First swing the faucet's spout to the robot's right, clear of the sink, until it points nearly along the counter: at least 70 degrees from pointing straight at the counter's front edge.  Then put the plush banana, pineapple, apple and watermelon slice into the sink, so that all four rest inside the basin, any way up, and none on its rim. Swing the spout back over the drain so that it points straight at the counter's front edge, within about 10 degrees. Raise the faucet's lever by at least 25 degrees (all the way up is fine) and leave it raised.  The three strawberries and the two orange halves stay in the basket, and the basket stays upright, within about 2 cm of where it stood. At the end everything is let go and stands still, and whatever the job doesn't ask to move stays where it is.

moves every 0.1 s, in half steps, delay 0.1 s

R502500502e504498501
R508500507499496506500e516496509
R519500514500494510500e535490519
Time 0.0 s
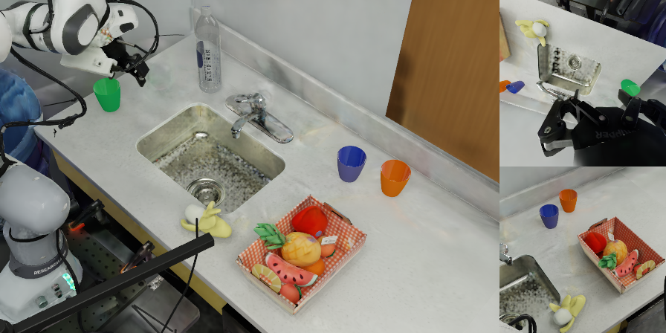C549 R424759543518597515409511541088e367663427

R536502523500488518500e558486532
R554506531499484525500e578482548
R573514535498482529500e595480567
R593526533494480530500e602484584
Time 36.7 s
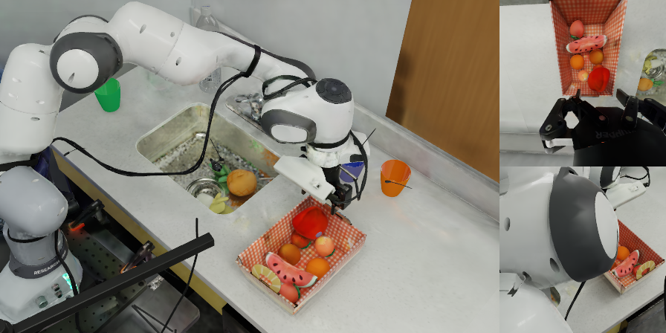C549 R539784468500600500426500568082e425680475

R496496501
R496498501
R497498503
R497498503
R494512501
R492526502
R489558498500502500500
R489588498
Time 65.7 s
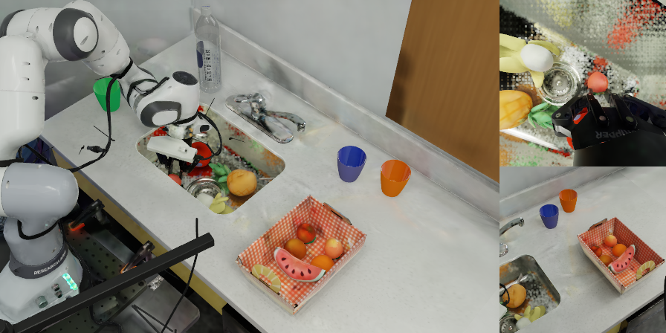C549 R444854547485598485405490529031e395699512

R498498500500500500528
R498498500500500500528
R498498500500500500519
R498498500500500500510
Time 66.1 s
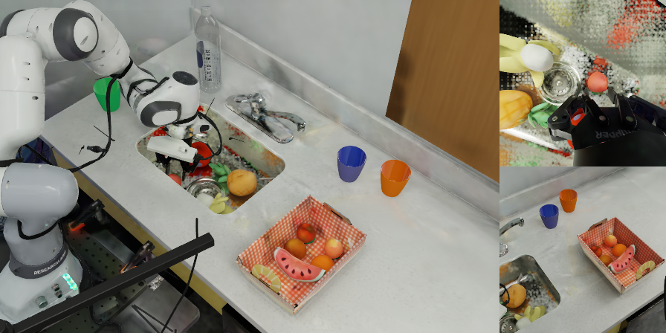C549 R444854547485598485405490529053e395699512

hold
hold
hold
R500484502500500498517
R503470503500500498517
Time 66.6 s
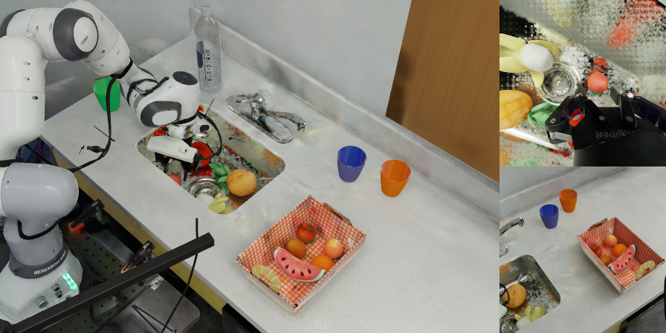C549 R444854547485598485405490528060e395698512

R508432508500500498513
R515394511
R517348513
R513318512495502503500
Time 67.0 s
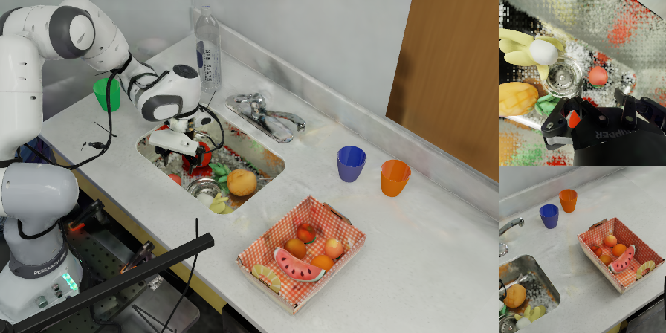C549 R446848551487598487404491527075e394695509

R510302508495504503500
R507298505495504503500
R501300496495496503500
R497302488496488501500
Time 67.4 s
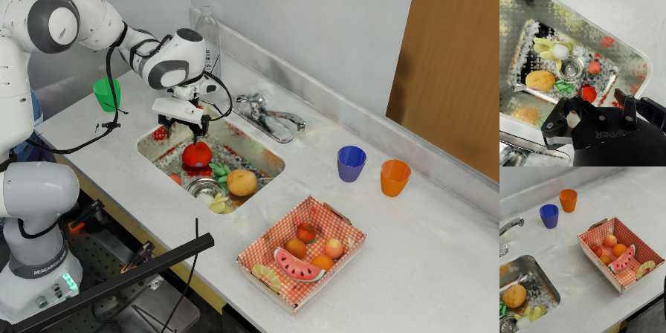C549 R451821556487598488404491526075e391682499

R494304481498480498500
R491306477497476497500
R516316470499472496500
R544326466501468496500
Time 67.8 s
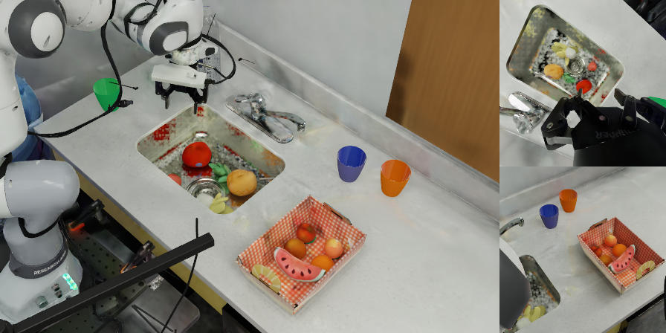C549 R452793557490599488401492513075e391671484

R595368459503466495500
R633408452503462497500
R663452450501464496500
R678482451499466496500
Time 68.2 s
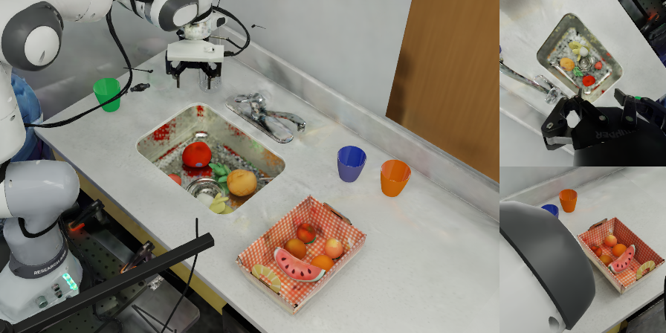C549 R465773554494600494400494495075e394667474

R681498458499468496500
R683506468497468497500
R685508474497466497500
R682508481498466498500
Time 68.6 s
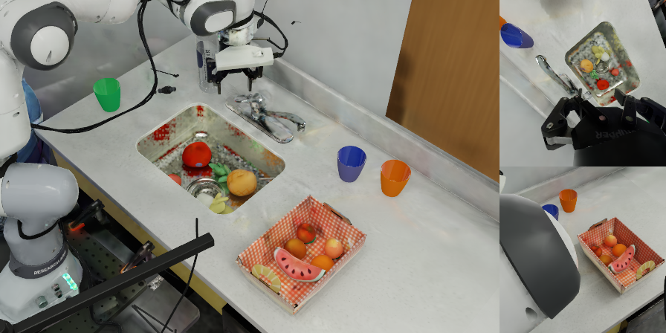C549 R492771547498600498402498479075e401671480

R675510484498466500500
R667510486498468500500
R641520490498474500500
R616528495498478502500
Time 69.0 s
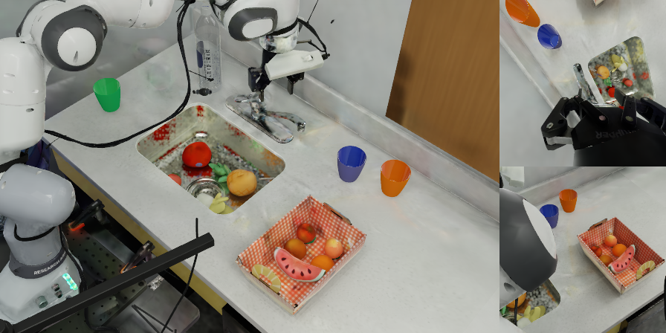C549 R518771543501600501407501463075e412681488

R572534501497484503500
R540534506495490503500
R516524507495494503500
R504510507497498505500
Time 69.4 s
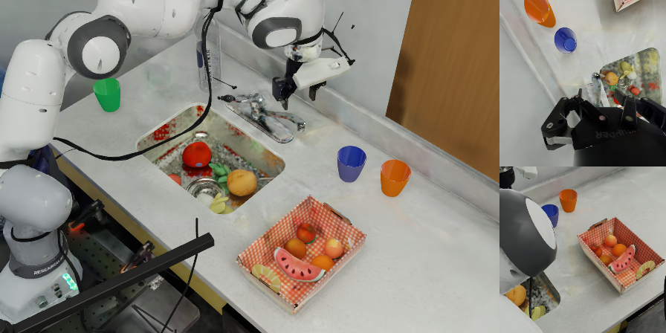C549 R530776542502600501410502456075e421689492

R499502504
hold
R497498497
R495498497
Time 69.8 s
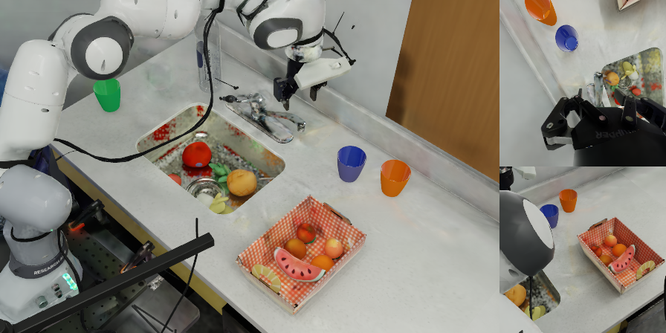C549 R531777543502600501410502456075e422690493

hold
hold
hold
hold
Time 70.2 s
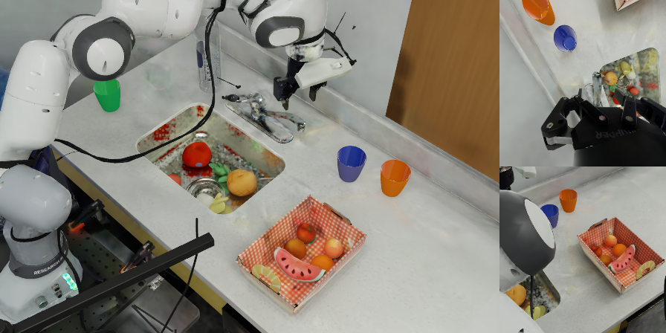C549 R530777543500600500410500456075e423691493

R500514500498500500483
R500524500500500500483
R500550500500500500487
R502568500
